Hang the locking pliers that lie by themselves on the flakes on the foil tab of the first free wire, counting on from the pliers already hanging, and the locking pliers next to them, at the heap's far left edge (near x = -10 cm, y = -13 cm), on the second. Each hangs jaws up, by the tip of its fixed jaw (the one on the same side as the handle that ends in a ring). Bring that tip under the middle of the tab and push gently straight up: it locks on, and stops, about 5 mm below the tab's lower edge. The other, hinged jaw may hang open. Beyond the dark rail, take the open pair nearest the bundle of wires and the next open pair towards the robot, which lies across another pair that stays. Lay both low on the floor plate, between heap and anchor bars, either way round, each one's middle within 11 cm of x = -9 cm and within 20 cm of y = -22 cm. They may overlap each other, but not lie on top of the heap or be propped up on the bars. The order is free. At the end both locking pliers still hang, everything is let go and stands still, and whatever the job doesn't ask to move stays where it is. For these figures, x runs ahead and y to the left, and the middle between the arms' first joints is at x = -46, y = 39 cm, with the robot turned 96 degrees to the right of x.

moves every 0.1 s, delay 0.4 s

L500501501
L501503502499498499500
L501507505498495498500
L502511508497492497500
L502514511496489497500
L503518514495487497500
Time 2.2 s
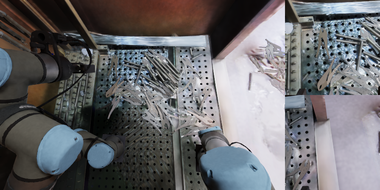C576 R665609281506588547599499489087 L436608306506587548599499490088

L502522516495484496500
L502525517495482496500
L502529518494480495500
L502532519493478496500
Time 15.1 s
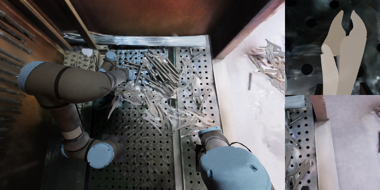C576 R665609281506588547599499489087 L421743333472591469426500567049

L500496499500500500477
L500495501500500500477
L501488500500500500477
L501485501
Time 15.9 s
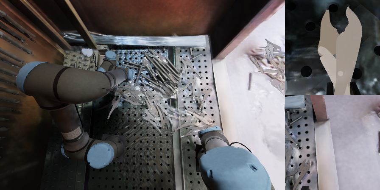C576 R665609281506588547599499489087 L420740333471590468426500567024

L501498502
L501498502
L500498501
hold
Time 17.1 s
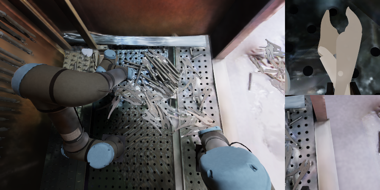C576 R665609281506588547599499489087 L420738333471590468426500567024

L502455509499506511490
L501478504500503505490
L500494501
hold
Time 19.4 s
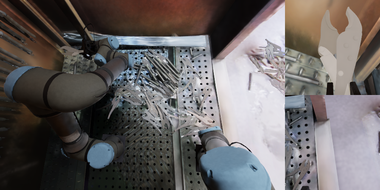C576 R665609281506588547599499489087 L377676380406531516502459591024

L486442500497497524490
L491450497497496521490
L495459496498496517490
L498471496498497513490
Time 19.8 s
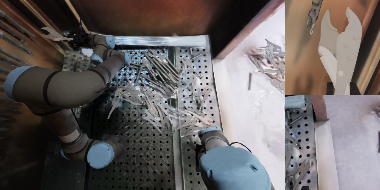C576 R665609281506588547599499489087 L367650384402496519519466592024

L499483497499498508490
L499493499500499503490
hold
hold
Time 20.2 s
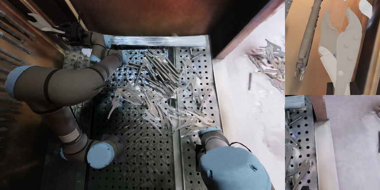C576 R665609281506588547599499489087 L364634383405474515522473594023

hold
hold
hold
hold
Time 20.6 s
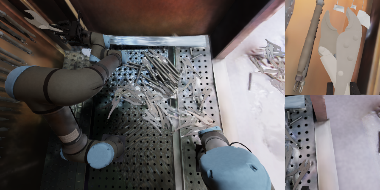C576 R665609281506588547599499489087 L364632382405471514522473594023

hold
L499500501
L495498503500500501490
L488495506501500502490
L481491509501500504490
L475489512502500504490
L471488514502500504490
L468488515503501504490
L465488514502502504490
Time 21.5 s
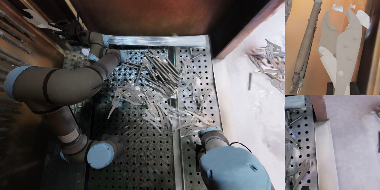C576 R665609281506588547599499489087 L360631385406469513522473594023

L463489513502503503490
L463489511501503502490
L465491510501504502490
L468492508501504501490
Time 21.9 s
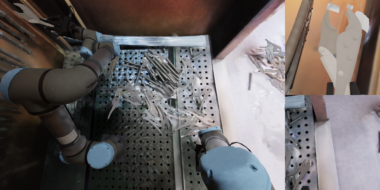C576 R665609281506588547599499489087 L349627390408464513525471593023

L473494506501503500490
L479496504501502500490
L487498502
L494499501
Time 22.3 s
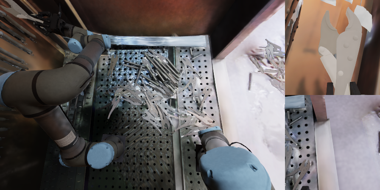C576 R665609281506588547599499489087 L336623394409461517530471591023

hold
hold
hold
hold
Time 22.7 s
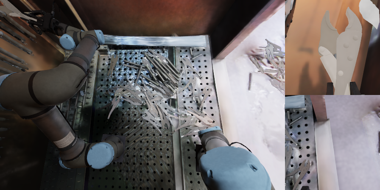C576 R665609281506588547599499489087 L331622395410461518531470590023

L500494501
L500488502
L500489501
L501488500
L501488499
L501487499
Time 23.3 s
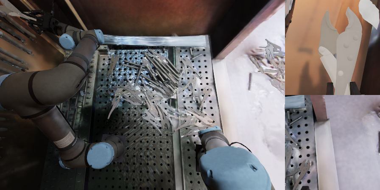C576 R665609281506588547599499489087 L331621396410461519531471590023

L500488499
L500491499
L500491499
L501491499
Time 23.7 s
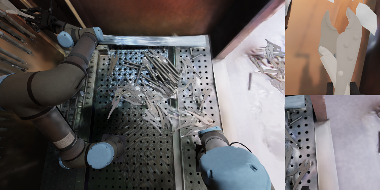C576 R665609281506588547599499489087 L331618396410461519531470590023

L501490500
L501492500
L501492500
L501493499
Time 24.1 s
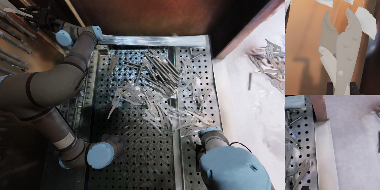C576 R665609281506588547599499489087 L330616396410461519531471590024

L501493499
L501494499
L501495500
L501496500
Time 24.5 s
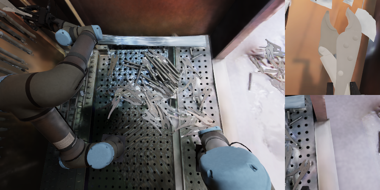C576 R665609281506588547599499489087 L330616396410462519531471591024

L501496500
L501496500
L501496500
L501496500
L501496500
L501496500
L501496500
L501496500
L501496500
L501497500
L501498500
L501500500
L501501500
hold
L500502500500500500514
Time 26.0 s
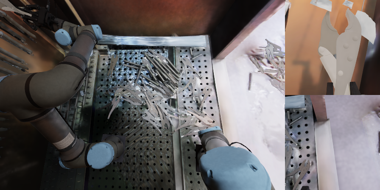C576 R665609281506588547599499489087 L331615396410462518531470590024

hold
hold
L500503500500500499496
L500503500500500499490
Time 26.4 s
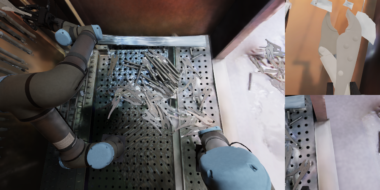C576 R665609281506588547599499489087 L331615396410461518531470590024

L500503500500500499491
hold
hold
hold
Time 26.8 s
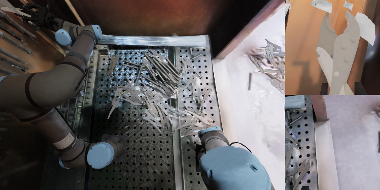C576 R665609281506588547599499489087 L331615396410462518531470590026

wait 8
L500500500500500500510
L500500500500500500510
L500500500500500500509
hold
hold
